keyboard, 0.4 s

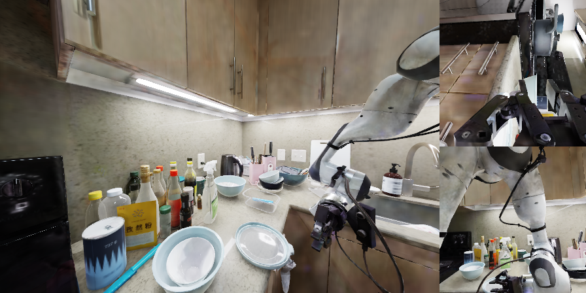R 284 305 341, -79 20 -57, -20 -98 -7, 31. Camera 391, 0 7 100, 100 0 0

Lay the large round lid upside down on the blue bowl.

> d6 f28 w14 e23 j6 x1
